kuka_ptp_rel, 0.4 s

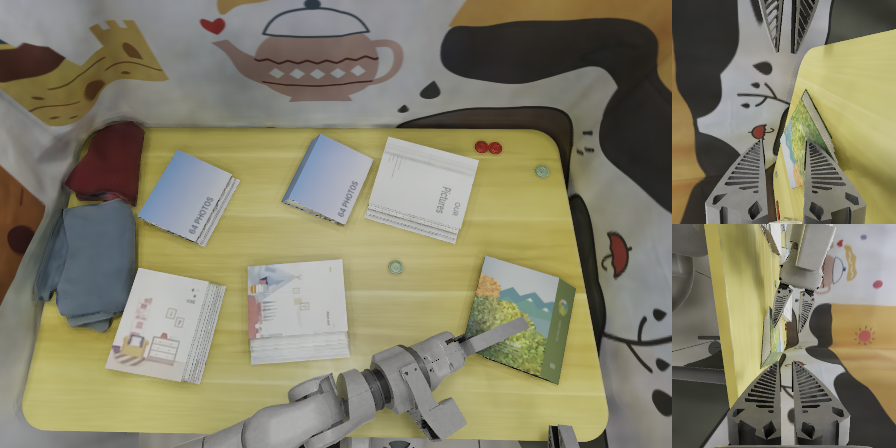R joints -155 -1 21 -120 -74 14 -42, 187 -377 81, 98 -8 -16, 16 -1 99, 20. L joints 60 23 67 -109 67 1 -18, 339 -314 65, 36 -89 -29, -20 23 -95, 73. Camera 278 -47 780, 33 2 -94, 2 -100 -2

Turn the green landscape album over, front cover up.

R: GRIP(21.3)
L: PTP_REL {A1 1.22, A2 2.92, A3 -0.66, A4 -3.35, A5 -0.20, A6 0.03, A7 -0.18}
L: GRIP(74.1)
